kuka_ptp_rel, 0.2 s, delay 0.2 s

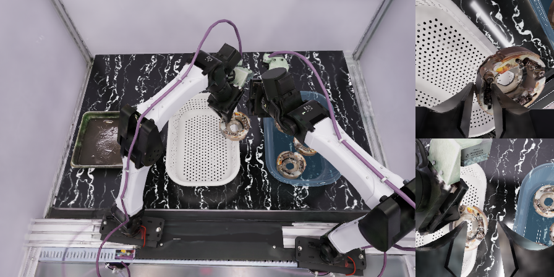R joints 39 87 81 -30 12 22, 348 -43 263, 74 34 -57, 29 -94 -19, 41. L joints -32 120 118 -70 12 -2, 352 43 173, 14 -33 -93, -55 -81 20, 25. Camera -161 -2 973, 47 10 -88, 13 -99 -4

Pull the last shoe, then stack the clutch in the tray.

R: PTP_REL {A1 -0.13, A2 0.16, A3 -0.44, A4 -0.31, A5 -1.12, A6 -0.61}
R: GRIP(41.5)
L: PTP_REL {A1 0.02, A2 -0.03, A3 -0.05, A4 0.07, A5 0.21, A6 -0.10}
L: GRIP(0.0)
